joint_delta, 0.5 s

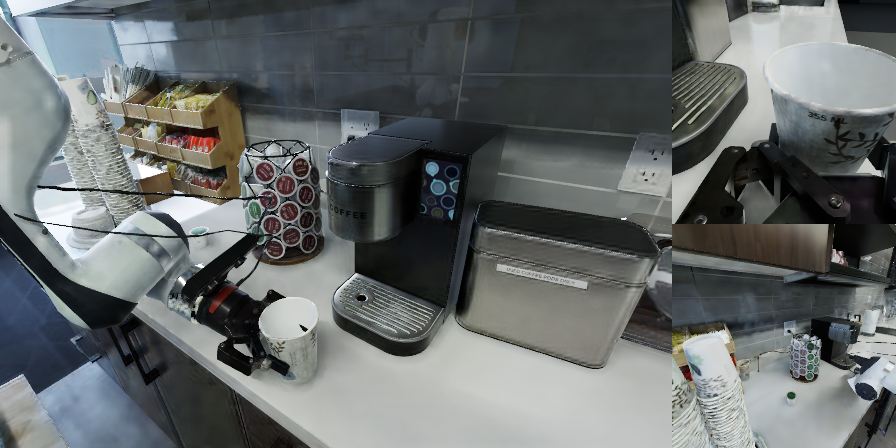R joints -13 8 3 -151 -107 114 -20, 420 -276 51, 23 -93 -30, -97 -24 -2, 73. Camera 172 -549 463, 70 54 -47, 60 -80 -3

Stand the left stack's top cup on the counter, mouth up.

R498526495509497479512515
